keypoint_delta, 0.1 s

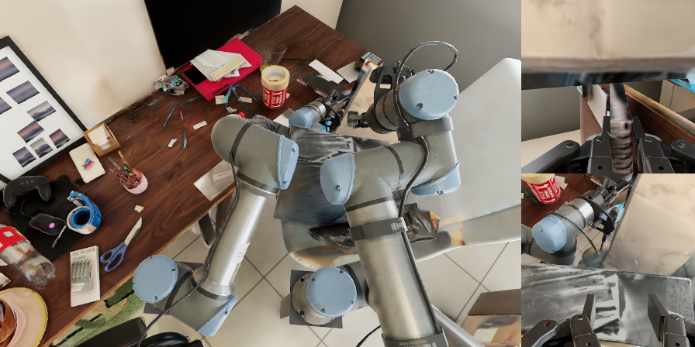R 279 617 457, 5 88 47, 100 -2 -8, 49. L 322 951 828, 59 43 69, -28 90 -33, 18. Camera 1032, 1 89 46, 100 -2 0

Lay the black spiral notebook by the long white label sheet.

R500500500495500500504499500 L498485499507482506496515493
